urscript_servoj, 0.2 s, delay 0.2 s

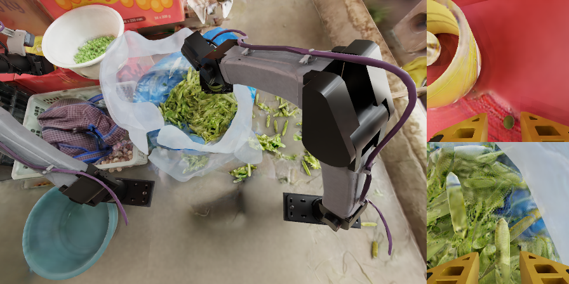R joints 48 128 99 -40 19 40, 381 27 232, 46 3 -89, 6 -100 0, 28. L joints 49 134 107 -35 33 47, 428 662 254, 67 -6 -74, -11 -99 -1, 21. Camera 25 -16 737, 28 7 -96, 9 -99 -5
servoj([0.8316, 2.2394, 1.7232, -0.7014, 0.3273, 0.7067]) # right
rq_move(178) # right
servoj([0.8555, 2.3361, 1.8609, -0.6148, 0.5762, 0.8174]) # left
rq_move(197) # left

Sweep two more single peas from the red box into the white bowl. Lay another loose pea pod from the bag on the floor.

servoj([0.8339, 2.2480, 1.6635, -0.6414, 0.3310, 0.7136]) # right
rq_move(179) # right
servoj([0.8496, 2.3469, 1.8320, -0.5944, 0.5774, 0.8202]) # left
rq_move(201) # left
